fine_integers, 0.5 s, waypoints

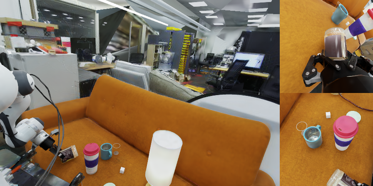R 437 265 33, 24 -72 -65, -55 -65 52, 88. Camera -60 -426 791, 88 34 -34, 38 -92 8
43689,26541,3332,22805,-5727,5766,8755

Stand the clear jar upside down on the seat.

43995,26743,3208,22898,-5763,5770,4410
